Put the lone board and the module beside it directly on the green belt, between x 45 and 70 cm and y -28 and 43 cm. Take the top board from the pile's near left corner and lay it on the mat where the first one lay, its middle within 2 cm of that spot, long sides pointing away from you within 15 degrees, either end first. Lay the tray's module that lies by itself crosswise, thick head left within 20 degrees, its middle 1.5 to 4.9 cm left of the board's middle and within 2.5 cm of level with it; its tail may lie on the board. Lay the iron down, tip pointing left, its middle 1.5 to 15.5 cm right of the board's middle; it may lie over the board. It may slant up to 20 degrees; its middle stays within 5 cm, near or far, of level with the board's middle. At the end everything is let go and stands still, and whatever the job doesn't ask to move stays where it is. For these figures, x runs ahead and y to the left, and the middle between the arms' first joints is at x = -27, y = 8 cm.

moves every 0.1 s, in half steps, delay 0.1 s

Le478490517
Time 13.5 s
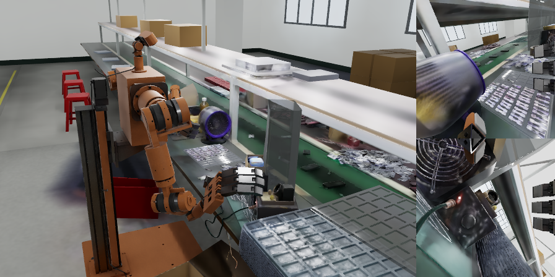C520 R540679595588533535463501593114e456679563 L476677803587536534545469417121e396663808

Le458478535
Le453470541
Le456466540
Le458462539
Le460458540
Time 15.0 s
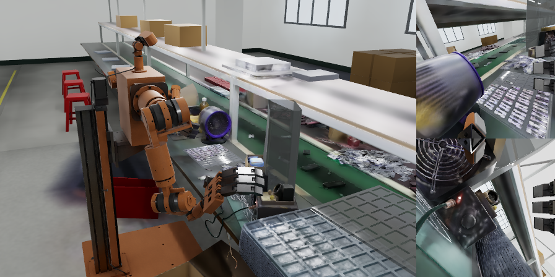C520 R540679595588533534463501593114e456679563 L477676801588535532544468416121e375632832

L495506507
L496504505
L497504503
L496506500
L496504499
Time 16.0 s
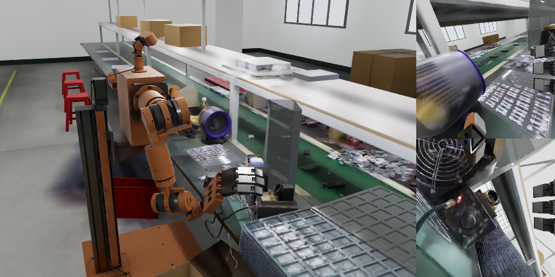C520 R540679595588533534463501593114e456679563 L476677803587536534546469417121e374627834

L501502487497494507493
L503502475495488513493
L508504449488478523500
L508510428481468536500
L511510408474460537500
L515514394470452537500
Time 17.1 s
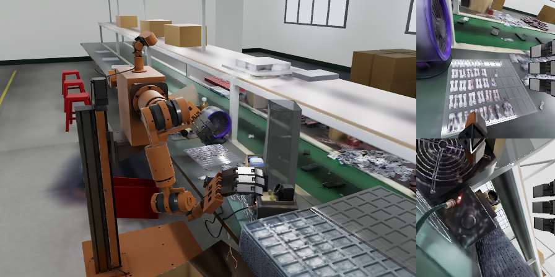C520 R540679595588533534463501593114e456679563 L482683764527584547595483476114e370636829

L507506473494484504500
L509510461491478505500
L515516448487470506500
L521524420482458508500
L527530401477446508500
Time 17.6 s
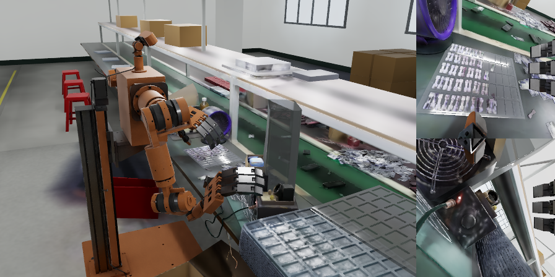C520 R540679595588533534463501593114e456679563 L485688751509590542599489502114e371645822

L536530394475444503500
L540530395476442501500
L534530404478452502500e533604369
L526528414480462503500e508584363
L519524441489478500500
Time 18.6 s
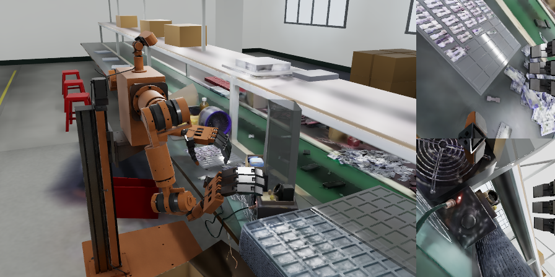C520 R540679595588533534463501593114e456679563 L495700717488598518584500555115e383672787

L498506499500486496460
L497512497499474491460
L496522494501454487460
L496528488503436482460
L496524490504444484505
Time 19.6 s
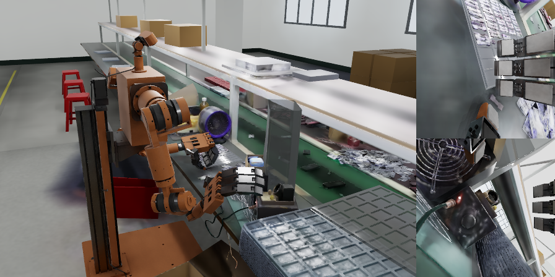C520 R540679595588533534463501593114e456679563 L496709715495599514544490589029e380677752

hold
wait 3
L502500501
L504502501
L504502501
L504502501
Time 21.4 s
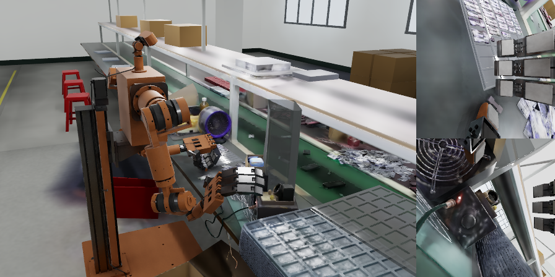C520 R540679595588533534463501593114e456679563 L498711716495599514544489589029e382677753

L504502501
L504504500
L502504501
L500500500
hold
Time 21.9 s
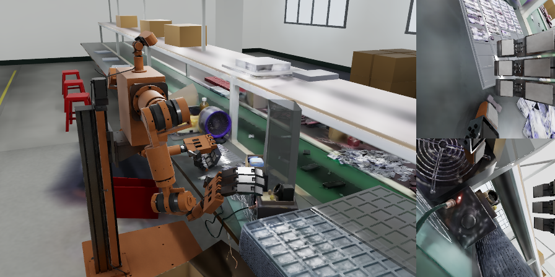C520 R540679595588533534463501593114e456679563 L499711716496599514544489589028e382677752

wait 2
L497500503497500501500
L495498507495498502500
L497502503494498504494
L498504499495500502494
L500504500
hold
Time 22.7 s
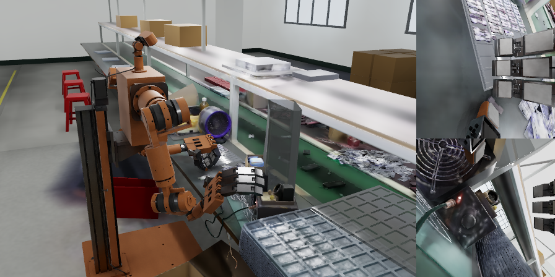C520 R540679595588533534463501593114e456679563 L499712716493599510543493590022e381677753

L500502500500500500496
L501502498
L501502498
L500502500
hold
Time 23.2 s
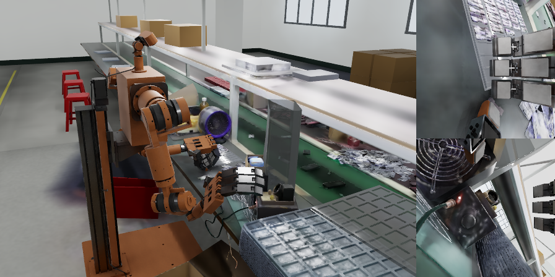C520 R540679595588533534463501593114e456679563 L499712716493599510543494590017e381677753

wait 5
L499500497
L497500497
L495500496
L494500493
L489500491
L487500488
L484500487
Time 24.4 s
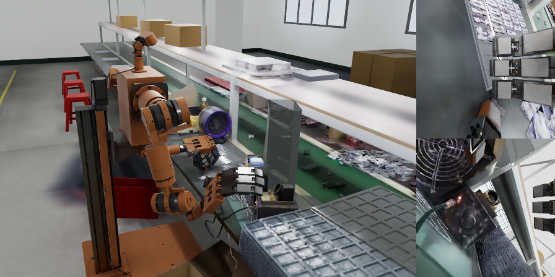C520 R540679595588533534463501593114e456679563 L497713716493599510542493590017e380677752

L482500486500502500500
L480500485497508501500
L480500485497510503500
L478504489491514507500
L477506488484518508500
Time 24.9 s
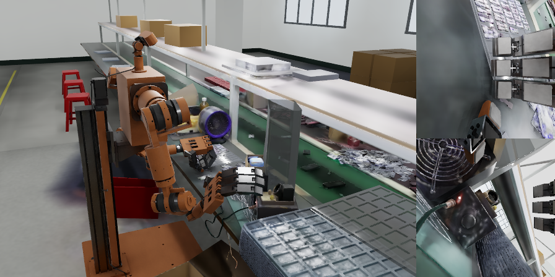C520 R540679595588533534463501593114e456679563 L493713712492599508548497588017e377676755

L476506490483522510500
L476506490482524512500
L475504488490526509500
L475502488497528503500
L477502488500528500500
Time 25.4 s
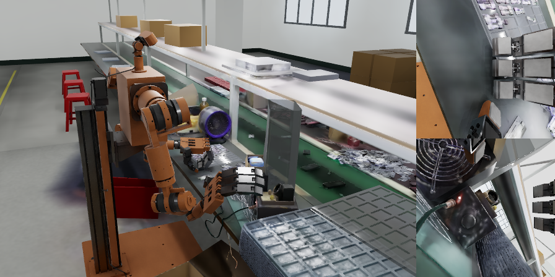C520 R540679595588533534463501593114e456679563 L486713709485599499565511575017e373675770

L478502491500528500500
L478500491500528500500
L480500492502526501500
L480500492500522500500e503486540
L480500492500518500500
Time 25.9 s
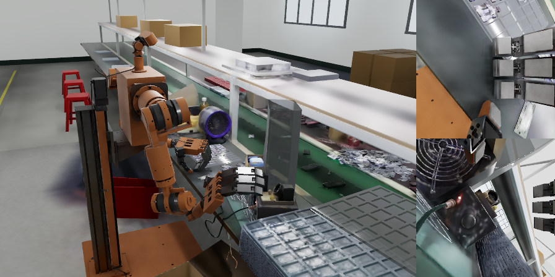C520 R540679595588533534463501593114e456679563 L480713706485599502582512556017e375671786

L480500492503514499500
L481500493500512500500
L483500493500508500500
L485502494
L485500494
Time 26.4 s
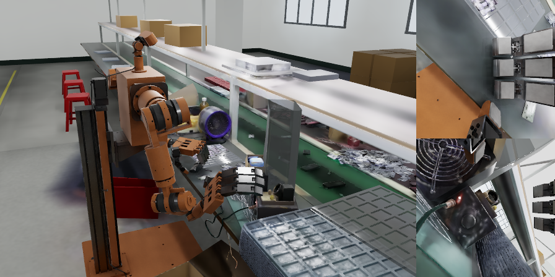C520 R540679595588533534463501593114e456679563 L476714704485599504588511547017e375669792

L487500495
L493500497
L494500498
L496500499
L499498497
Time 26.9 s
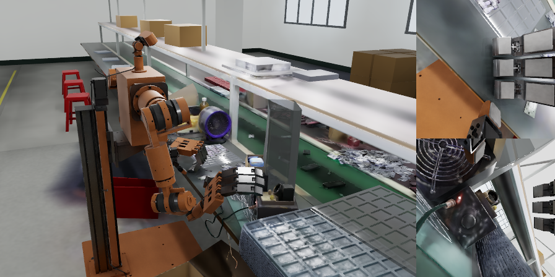C520 R540679595588533534463501593114e456679563 L473714703485599504588511547017e373668792

L501496498500500500505
L500494500500500500505
L500494500500500500508
L498498499500500500508
L499494497
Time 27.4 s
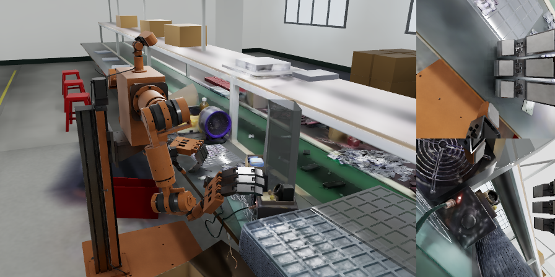C520 R540679595588533534463501593114e456679563 L473712703486599505588511546028e373668792

L501492498e509498506
L500490500e508498507
L500488500
L498494499
hold
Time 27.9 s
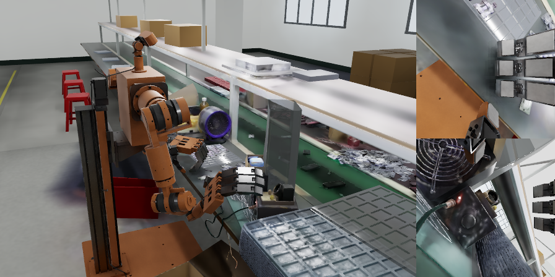C520 R540679595588533534463501593114e456679563 L473710703485599505588511547029e374668793

hold
hold
L509490504500500500528
L520482508500500500528
L533480520506508502507
L545478533512514503500
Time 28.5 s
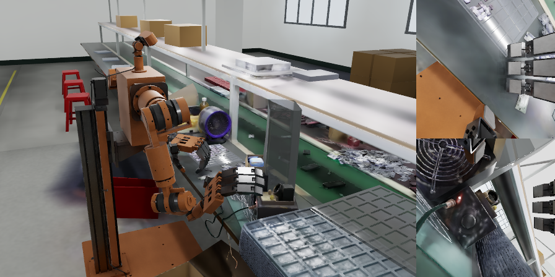C520 R540679595588533534463501593114e456679563 L475708704485599506589511545056e376668794

L554476541518518503500
L559480547523524503500
L552490536514518503500
L548502530510510502500
L537512521504504500500
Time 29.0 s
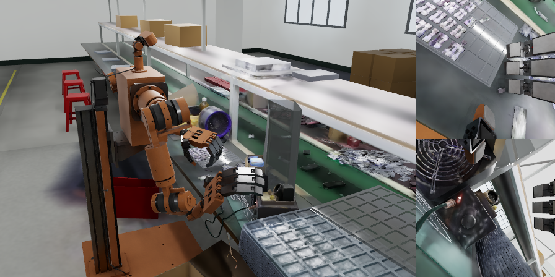C520 R540679595588533534463501593114e456679563 L490704715486596524595506532056e391662804

L529514514
L513510505
hold
hold
hold
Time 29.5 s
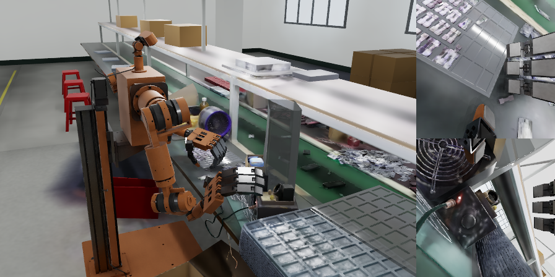C520 R540679595588533534463501593114e456679563 L494707718486595526595506531056e394662805

hold
L501500498
L503500497
L503502497
L503502497
L503502497e512496503
L503502497e514496503
L504500500
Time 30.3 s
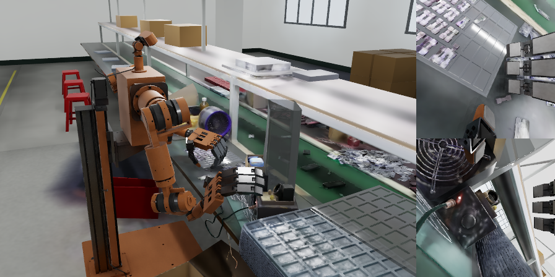C520 R540679595588533534463501593114e456679563 L495707717486596525595506531056e395662804

L501502496
hold
L500504500
L500504500
L500504500
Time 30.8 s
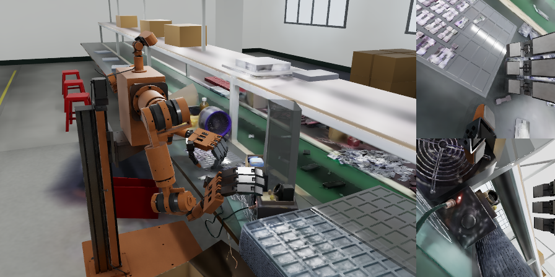C520 R540679595588533534463501593114e456679563 L495708717486596526595506531056e396662804

L500504500
hold
hold
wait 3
L498502499
L496502499
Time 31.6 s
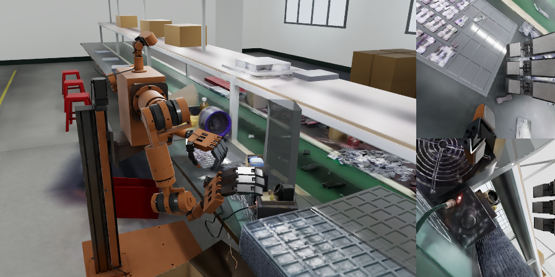C520 R540679595588533534463501593114e456679563 L495708716486596526595506531056e396662804

L496502494
L494502489
L499500482
L504500480e520502493
L499500480
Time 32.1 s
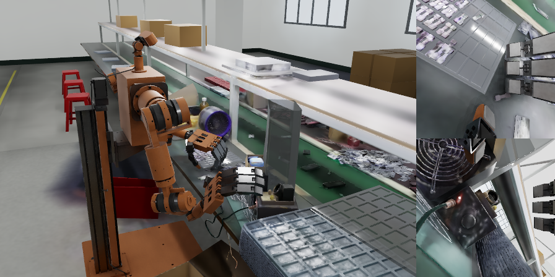C520 R540679595588533534463501593114e456679563 L495708714486596526595505531055e396663802

L496498483
L493498486
L489500489
L491500494
L493500495
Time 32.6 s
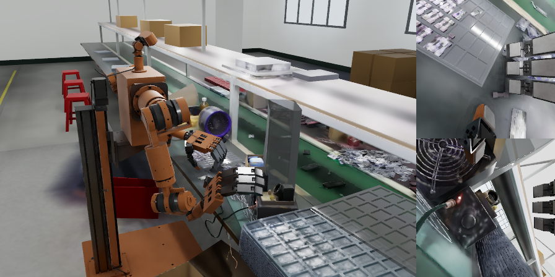C520 R540679595588533534463501593114e456679563 L494708711486595526595505531055e398664801

L497500497
hold
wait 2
L496500499
L491502494
L488502493
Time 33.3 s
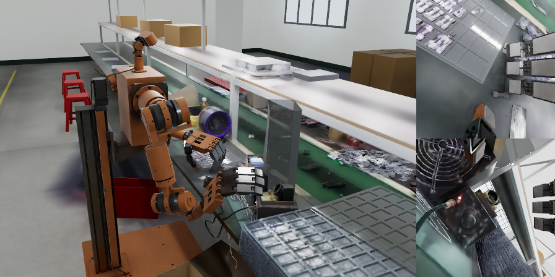C520 R540679595588533534463501593114e456679563 L493708710486596526595505531055e397664800

L487500490
L485500490
L485500490
L489500491
L491500494
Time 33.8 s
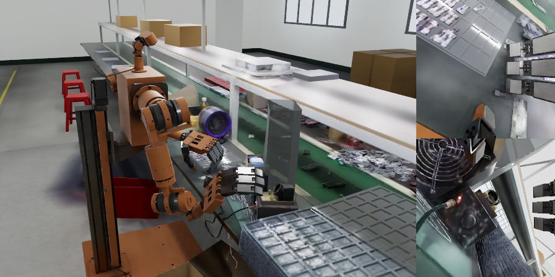C520 R540679595588533534463501593114e456679563 L489708708486596526595505531055e396665799

L496500499
Le507496503
Le509496504
hold
hold
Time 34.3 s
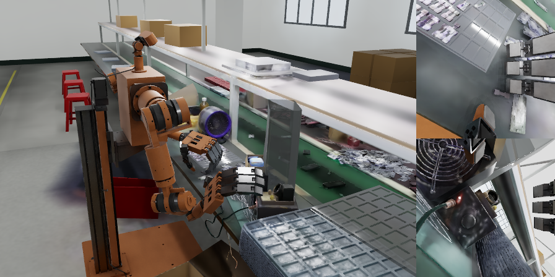C520 R540679595588533534463501593114e456679563 L488708706486596525595506531056e396665800

hold
L503494503
L508490507
L507486505498494499474
L503486503496488499474
L501500503489466491500
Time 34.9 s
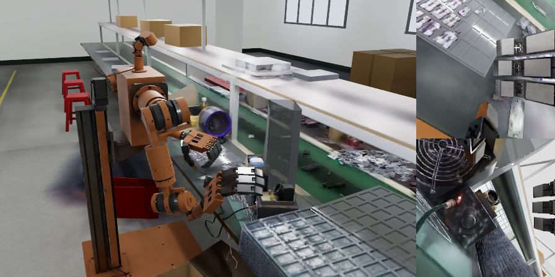C520 R540679595588533534463501593114e456679563 L489706708486596525594505534028e395665798

L503510503483446482500
L500516506490446483500
L501510503492452484500
L505512498494472489500
L509516495498490495500
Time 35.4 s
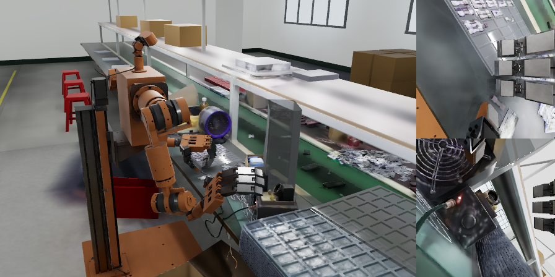C520 R540679595588533534463501593114e456679563 L490709708491599508573501568029e381674779

L507510499
hold
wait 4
L503500499
L504500500
L504500500
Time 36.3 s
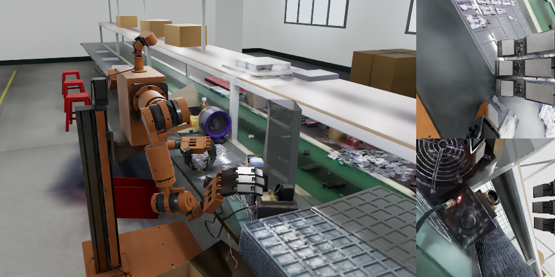C520 R540679595588533534463501593114e456679563 L491711708492599507571500571029e382675776

L504502500
L504502501
L504502501
L504502500
L504500500
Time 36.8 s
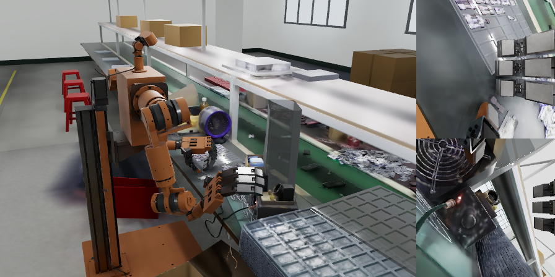C520 R540679595588533534463501593114e456679563 L492711708493599508571500571029e383675776

L504500500
L506502500
L504504500
L503504499
L503504499
